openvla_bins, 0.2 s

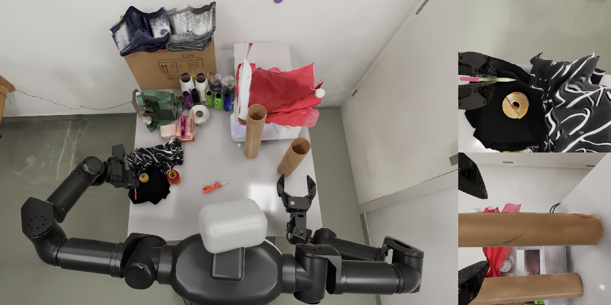R 270 84 1152, 7 -85 52, -100 -7 2, 92. L -434 156 1297, 0 34 94, 99 -15 5, 5. Camera 1337, 0 -33 -94

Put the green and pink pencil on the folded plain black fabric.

128 128 128 128 128 128 255 128 129 131 128 128 128 0
